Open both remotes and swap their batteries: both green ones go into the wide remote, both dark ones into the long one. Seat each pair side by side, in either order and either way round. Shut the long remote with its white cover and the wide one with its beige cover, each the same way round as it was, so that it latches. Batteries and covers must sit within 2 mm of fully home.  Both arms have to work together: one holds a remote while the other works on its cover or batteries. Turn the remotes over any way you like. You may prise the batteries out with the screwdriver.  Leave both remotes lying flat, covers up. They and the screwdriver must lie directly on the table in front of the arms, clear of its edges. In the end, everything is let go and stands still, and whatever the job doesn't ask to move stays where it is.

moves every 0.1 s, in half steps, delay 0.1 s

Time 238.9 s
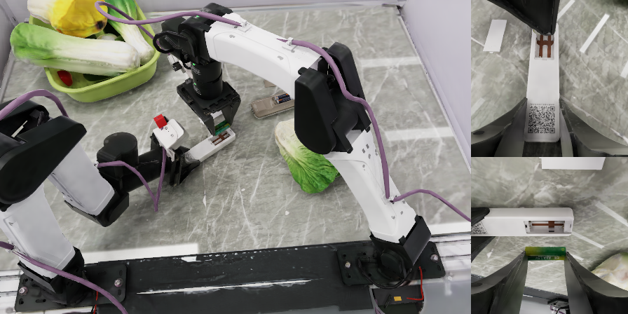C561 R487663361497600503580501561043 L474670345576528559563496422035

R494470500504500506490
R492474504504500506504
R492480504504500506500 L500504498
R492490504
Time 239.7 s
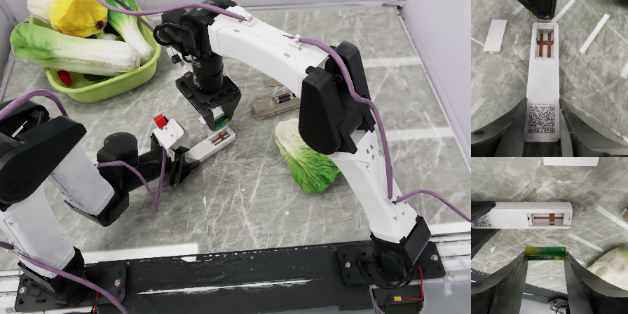C561 R487659361494600505580501561043 L474670345576528559563496422035

R498506498
R498506500498500500490
R498508500
R500508500498500500504
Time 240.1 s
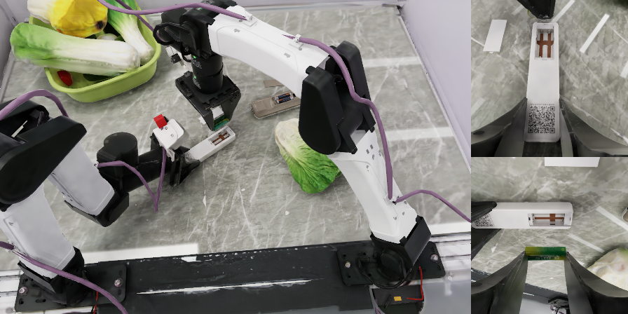C561 R486658361494600505580502561043 L474670345576528559563496422035

R500508500
R500508500
R502508498498500498490
R502508498
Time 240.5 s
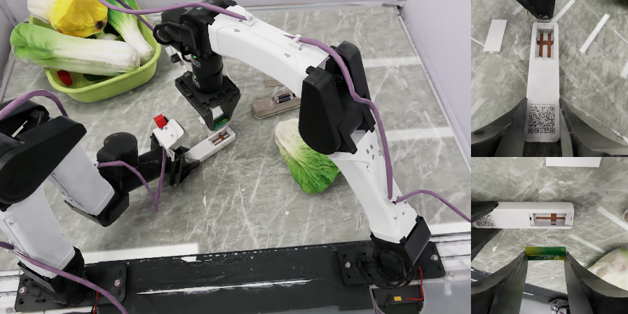C561 R486658361493600505580502561043 L474670345576528559563496422035

R502508498498500498504
R502508500 L498504498
R547506517500510498500
R594506535502518498490
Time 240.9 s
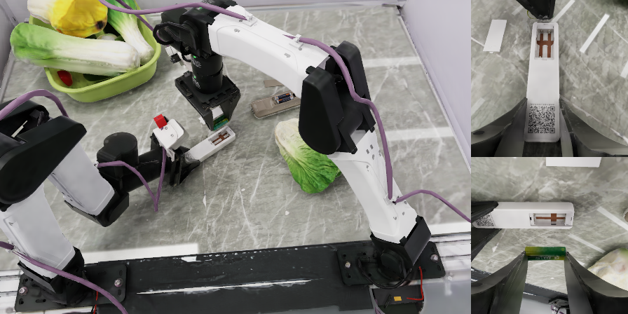C561 R486659361494600504580502561043 L474670345576528559563496422035

R637502550502526498490
R652478569510532505504
R644460578519530511500
R636464572522526509500
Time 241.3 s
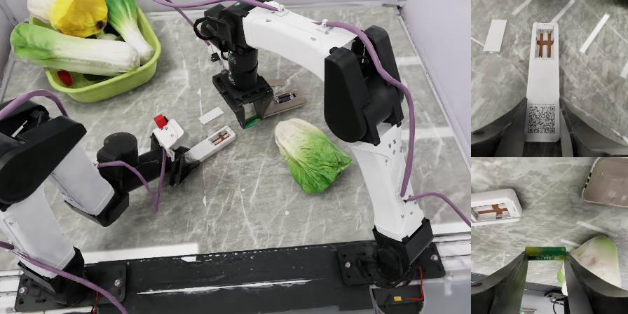C561 R511662368498600501590501544043 L474670345576528559563496422035

R637474564518522507490
R637484562514522503490
R641488562514522501504
R647486560512522501500
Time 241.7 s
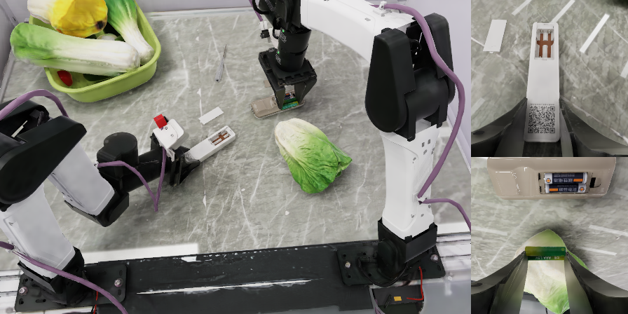C561 R530660376496600506595502531043 L474670345576528559563496422035

R639486556512520501500
R629488551512518501490
R582506533506510498490
R541526520500500498504
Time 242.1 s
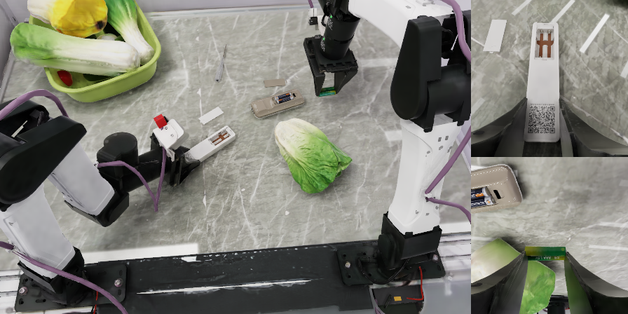C561 R554660384497600508599501515043 L474670345576528559563496422035

R507546510494494498500
R494564506488492497500
R494574506486494497490
R494572506486494497490
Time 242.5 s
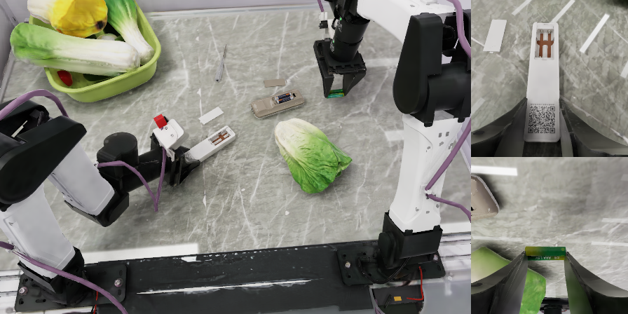C561 R558666385498600504599501513043 L474670345576528559563496422035

R493552510492494498504
R491534512498494498500 L498504498
R491524510500494498500
R493520510500494500490
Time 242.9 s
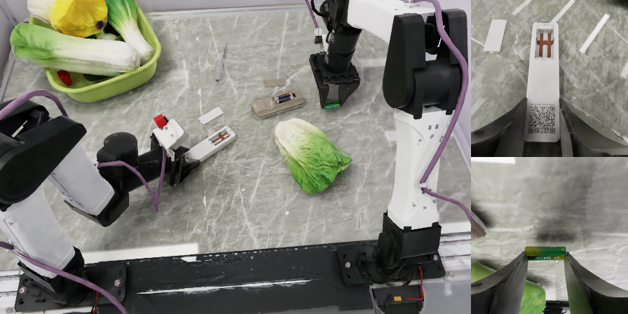C561 R558675385499600497599501513043 L474670345576528559563496422035

R494516508500494498490
R496514508500494498504 L500504498
R496508506 L500504498
R496504506502494500500
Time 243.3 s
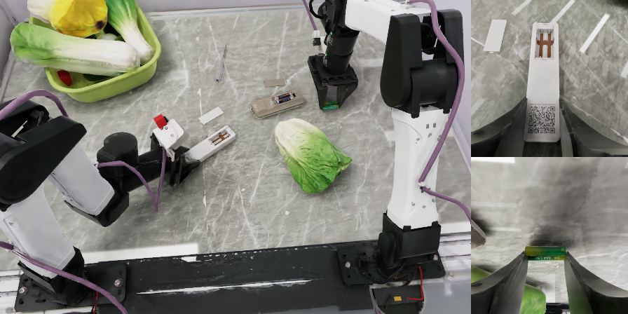C561 R557677385500600497599501514043 L474670345576528559563496422035

R496504506502494500490
R496504506502494500490 L498504498
R496504506502496500504 L498504498
R496504504
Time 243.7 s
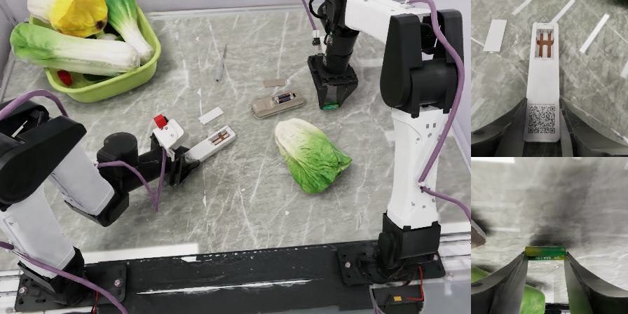C561 R557677385500600497599501515043 L474670345576528559563496422035

R498502502 L498504498
R500502500500500498490
hold
R502500500500500498504
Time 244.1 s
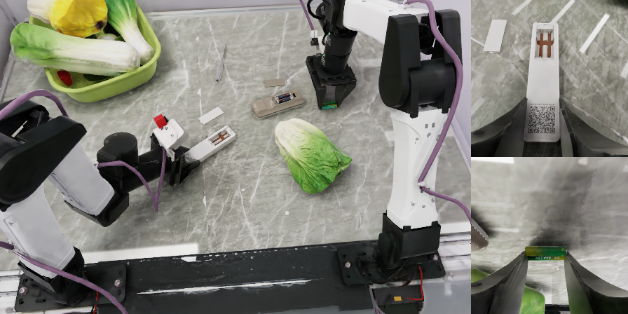C561 R556677386499600497599501516043 L474670345576528559563496422035

R502504500 L500504498
R502506500498500498500
R502506500498500498490 L500504498
R502504500
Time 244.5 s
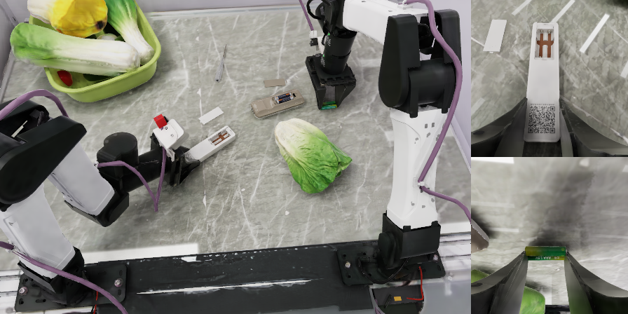C561 R556677386499600497599501516043 L474670345576528559563496422035

R502502498500500498504
hold
R502502498
R502502496498500500490 L498504498
